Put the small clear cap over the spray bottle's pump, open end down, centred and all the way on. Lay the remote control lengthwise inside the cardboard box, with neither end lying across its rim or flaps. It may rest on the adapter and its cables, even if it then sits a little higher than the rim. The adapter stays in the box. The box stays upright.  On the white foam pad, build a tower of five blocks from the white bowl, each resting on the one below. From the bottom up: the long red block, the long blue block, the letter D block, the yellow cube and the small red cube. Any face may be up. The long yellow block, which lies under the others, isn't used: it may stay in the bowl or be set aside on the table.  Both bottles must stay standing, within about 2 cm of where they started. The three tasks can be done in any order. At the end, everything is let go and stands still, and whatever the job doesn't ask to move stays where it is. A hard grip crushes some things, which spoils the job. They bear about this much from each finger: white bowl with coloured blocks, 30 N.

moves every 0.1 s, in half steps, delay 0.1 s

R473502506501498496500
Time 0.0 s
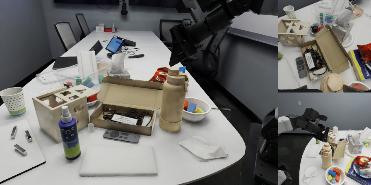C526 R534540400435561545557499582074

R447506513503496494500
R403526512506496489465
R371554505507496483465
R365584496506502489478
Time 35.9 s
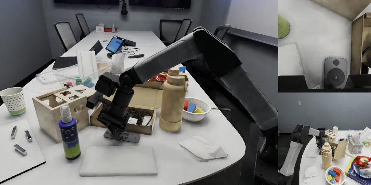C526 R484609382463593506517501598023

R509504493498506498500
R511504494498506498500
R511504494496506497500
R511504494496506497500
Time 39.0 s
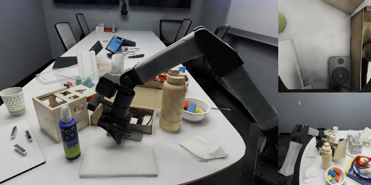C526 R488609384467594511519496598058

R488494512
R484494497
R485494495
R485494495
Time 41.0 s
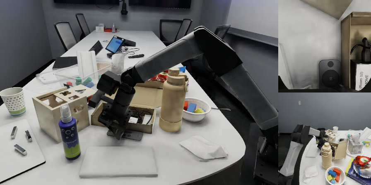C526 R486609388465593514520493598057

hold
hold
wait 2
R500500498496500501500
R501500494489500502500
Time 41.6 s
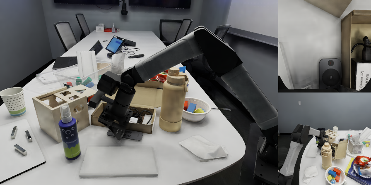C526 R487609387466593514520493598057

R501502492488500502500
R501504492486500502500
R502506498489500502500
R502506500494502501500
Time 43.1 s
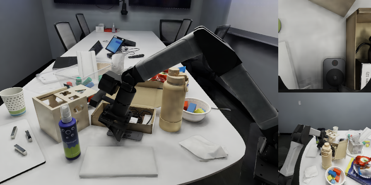C526 R487609386464593507520500598057

R502504500
R502504502
R500504498
R501504492
R500504488
R499502484
R497502479
R498502477
R498502475
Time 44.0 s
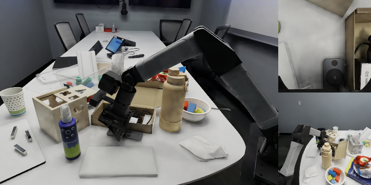C526 R487609386464593507521501598057

R499502471
R497502469
R497502467
R497502467
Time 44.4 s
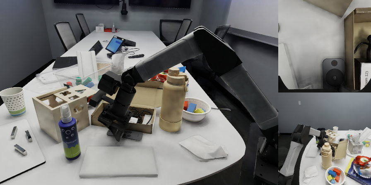C526 R486609386464593509522499598057

R499502467
R499502467
R501502470496494499500
R501502470496494497500
R501502470496494497500
R501502470496496497500
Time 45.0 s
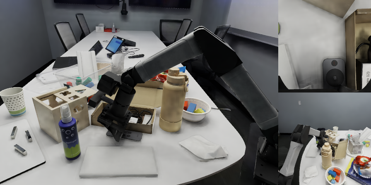C526 R486609385464593510522499597057

R502502476496496499500
R505502485
R507502493
R509502495
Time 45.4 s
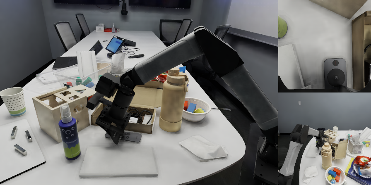C526 R485609382463593509520499598058

R509502497
R509502495
R509502495
R509502497
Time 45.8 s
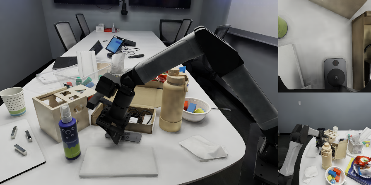C526 R485609382463592509520499598058

R509502497
R509502497
R508502499
R506502499
R506502499
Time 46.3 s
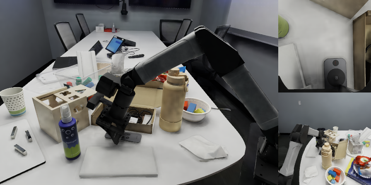C526 R485609381463592508520500598058

R506502501
R507502497
R503502494
R503502494
R503502492
R503500494
R503498494
R503492494
R503486494
R503482496
R502480498
R504478511
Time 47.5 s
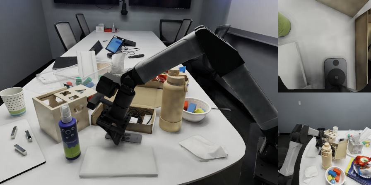C526 R486609380464593506520502598058

R505478521
R505480531
R506482539506502501500
R506484539508500501500
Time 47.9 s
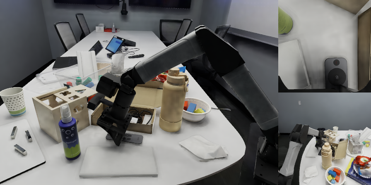C526 R487609379465594503519504598058

R507486542510502502500
R507486542512502500500
R505488541512502500500
R503488541514502500500
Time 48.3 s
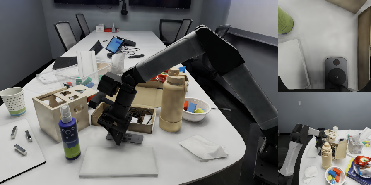C526 R487609380464593501519507598058

R503488541514502500500
R503488541514502498500
R503488541514502498500
R502488537514502500500
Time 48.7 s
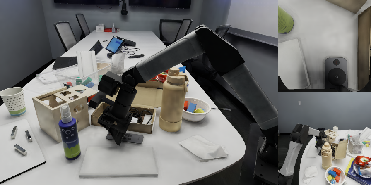C526 R488609380464593500518507598058

R499488532514504502500
R490488523512502504500
R482486509507500507500
R480486501503498509500
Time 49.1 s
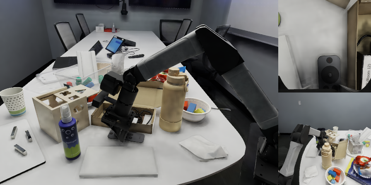C526 R490609384468595505520502598058

R480486499501498508500
R480486499501500508500
R480486499501500508500
R482486499501500508500
R484488499501500506500
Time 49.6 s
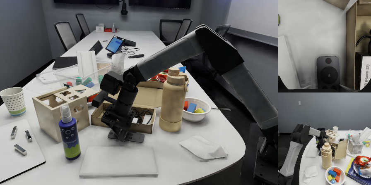C526 R490609385467594506520501598058

R490490500
R494492499
R496494497
R501496496
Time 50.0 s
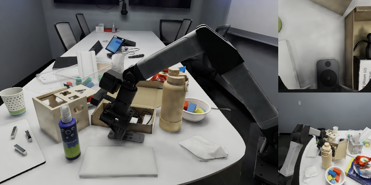C526 R488608386465593507520501598058

R501498496
R501498496
R501498496
R503498496
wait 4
R504504499
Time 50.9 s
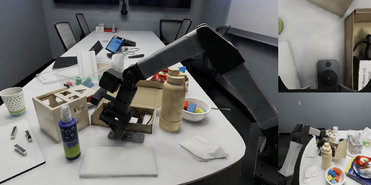C526 R488607385464593507520500598058

R504504499
R504504499
R510504502502500498500
R517506505507500497500
R523508506509500497500
R521510510511500498500
R512512510508500499500
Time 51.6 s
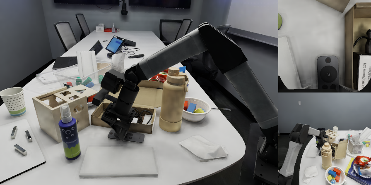C526 R490607385466594508520499598058

R506512511508500501500
R502512511
R501512508
R499512508
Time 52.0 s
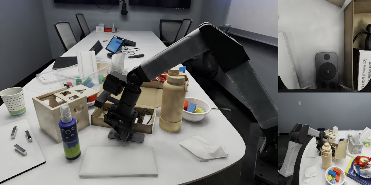C526 R492609385466594510521497598058

R497512506502498502500
R500514502498498502500
R500514500496498501500
R500514500494498501500
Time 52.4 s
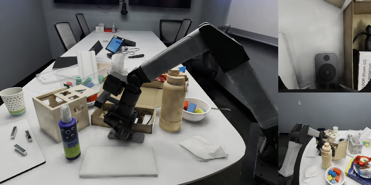C526 R492609385465593510521497598058

R502516500494500501500
R502516502494500501500
R502516502
R504516503
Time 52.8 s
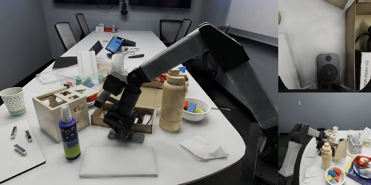C526 R491609385465593508520499598058

R503516505
R504516503
R505514505
R506514503
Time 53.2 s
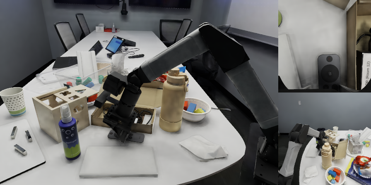C526 R491609384464593507520500598058

R506514503
R508514501
R508514501
R508514499
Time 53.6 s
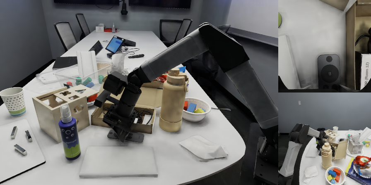C526 R490609385463593507520501598058

R508512499
R508512499
R508512499
R508512499
R505508497
R499504492
R498502489
R496502485
R497502483
R496500485
R497500483
R497500483
R497498483
R497496483
R497492483
R495490483
R495486483
R495482483
R494480485
R492478487
R490478488
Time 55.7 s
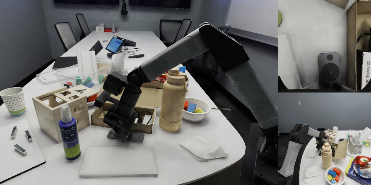C526 R491609384465593506520501598058

R488478488
R488478490
R486478489
R488480490
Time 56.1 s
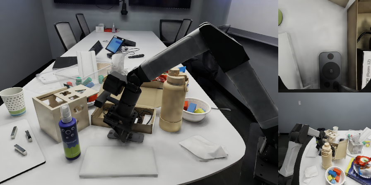C526 R491608383465594506520501598058

R493488495
R500496498
R504498503
R501498504
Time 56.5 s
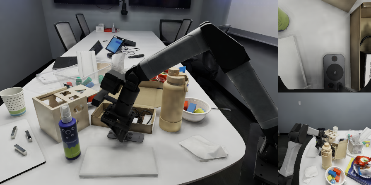C526 R490607382465593506520502598058

R499496504
R499496504
R499496504
R499496504
R499496504
R497496504
R499496504
R501500506504500501500
R503502509506500499500
R504504515510500500500
R505504519512498500500
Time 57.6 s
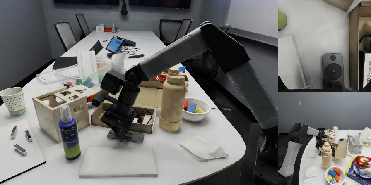C526 R490607382465594508521500598058

R505506519512498500500
R507510517510498500500
R506510515508496499500
R506508513506496499500
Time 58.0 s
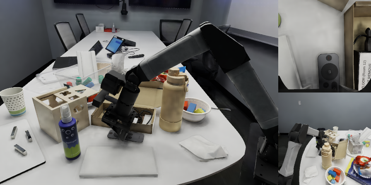C526 R491607384466593512521495598058

R502508511
R503508509
R503508507
R503508507
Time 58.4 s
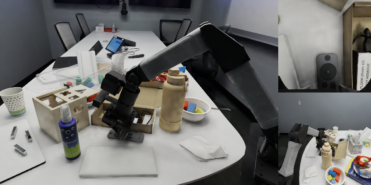C526 R491607385466593513521494598058

R503508505
R501508504
R503508505
R503508505
R504508503
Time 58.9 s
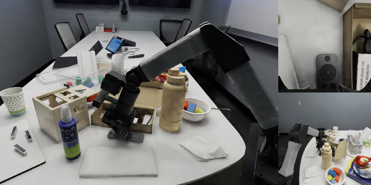C526 R491608385466593513520493598058

R502504502
hold
hold
hold
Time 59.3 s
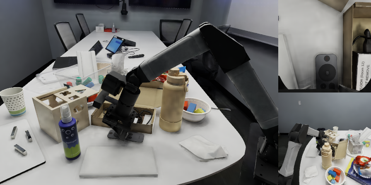C526 R491608386466593513519493598058

hold
R504502503
R503502505
R503504505
R501504504
R502508502
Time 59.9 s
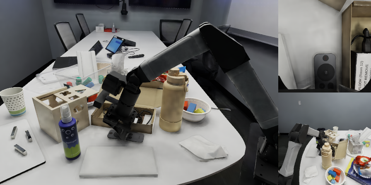C526 R491608386466593514519493598058

R500510500
R500512500
R500512500
R500514498
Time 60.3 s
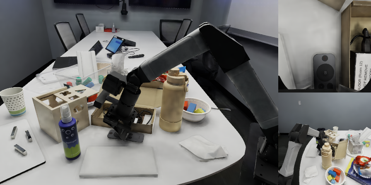C526 R491608387465593514519493598058

R502516498496500499500
R501516496492500499500
R501516494488500500500
R499516492486500502500
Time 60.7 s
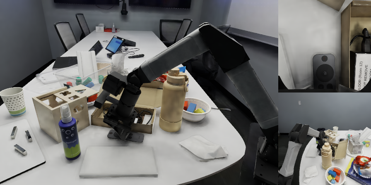C526 R491609387465593513519493598058

R500516490484500501500
R499516492486500500500
R501516492488500500500
R501516492488500500500
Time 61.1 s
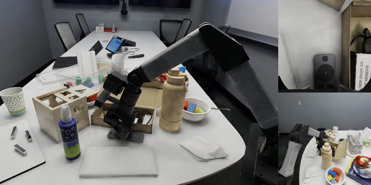C526 R491609387464593511519496598058

R501516494490500498500
R501516494490500498500
R501516494490500498500
R501516494492500499500
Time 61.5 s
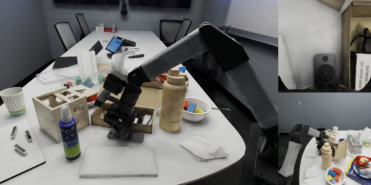C526 R491609387464593510519497598058

R501516494492500499500
R501516494492500499500
R501516494492500499500
R501516494492500499500
R501516494492500499500
R501516494492500499500
R501508494494500497500
R501498496498500498500
R501490494
R501484494
R501478494501500496500
R501474494
R499474496511500496492
R496474499517500497492
R495476503527500496483
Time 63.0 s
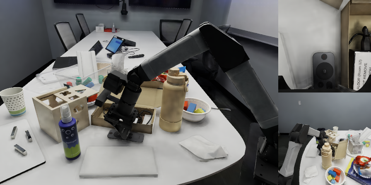C526 R492608387466593512520495598050

R496476501533500495483
R495478505539498494483
R498480512541498495485
R498484522539500496483
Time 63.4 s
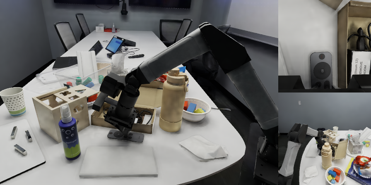C526 R492608388470592526519479596022

R499486528535500496489
R497488528527500498500
R496492524520500499493
R497500516512498500500
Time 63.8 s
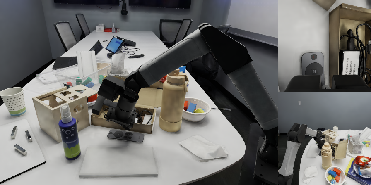C526 R493607392472587540518464592000

R498504510508498501500
R499506506
R497504504
R496500501
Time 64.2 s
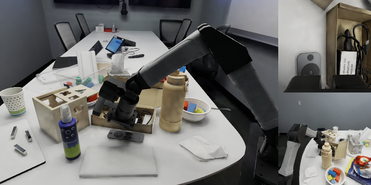C526 R493607394472586543517461590000

R494500499
hold
hold
hold
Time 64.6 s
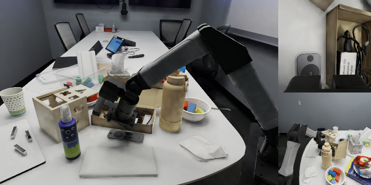C526 R493607394471585543517460590000

R500502500
R501504504
R501506506
R501508504
R501510504
R501514504
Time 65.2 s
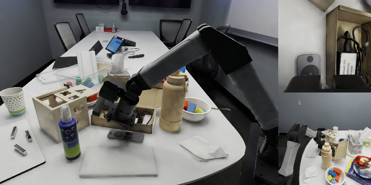C526 R492608394471585543517460590000

R501516504
R501518504
R504518501
R504520499
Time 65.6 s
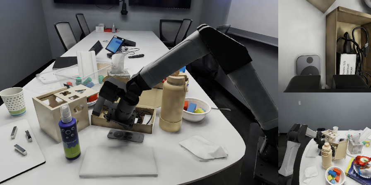C526 R492608394470585544517460590000

R505520495
R503518492
R502518486
R503518484
R503518480
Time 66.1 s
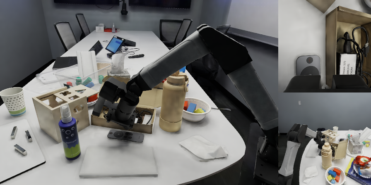C526 R492608394470585544517460590000

R502518476
R500520474
R502520474497502495500
R504518478497502495500
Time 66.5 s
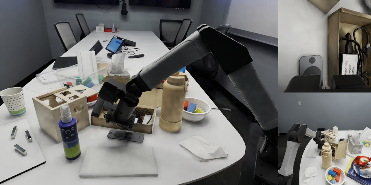C526 R492608393469584544517459590000

R505518483497504495500
R504510487497504495500
R506506487497502495500
R504498487493502495500
